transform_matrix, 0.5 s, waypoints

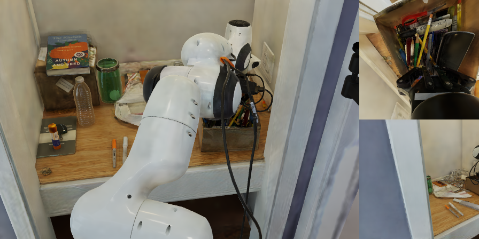R 729 -310 79, 5 -1 -100, 28 96 0, 17. Camera -445 -40 961, 78 -5 -62, -7 -100 0
matrix: -0.959 0.278 0.054 0.729 0.278 0.961 -0.015 -0.310 -0.056 0.001 -0.998 0.079; gripper: 0.017

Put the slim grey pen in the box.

matrix: -0.962 0.267 0.061 0.715 0.266 0.964 -0.016 -0.299 -0.063 0.001 -0.998 0.144; gripper: 0.018
